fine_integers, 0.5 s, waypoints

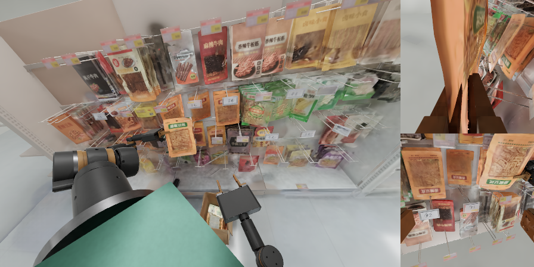R 378 270 800, 45 89 5, -89 45 -1, 72. L 370 727 860, 70 -71 10, 68 62 -39, 3. Base. Head 49 43. Camera 126 39 1356, 45 64 -62, 73 -66 -16
37816,27035,79967,-8336,13508,8655,7178,36976,72731,85965,2994,15170,-9556,339,0,0,0,8504,7512

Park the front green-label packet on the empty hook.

37820,27032,79966,-8361,13507,8680,7177,29881,76346,87859,3108,15202,-9451,0,0,0,33,8494,7517
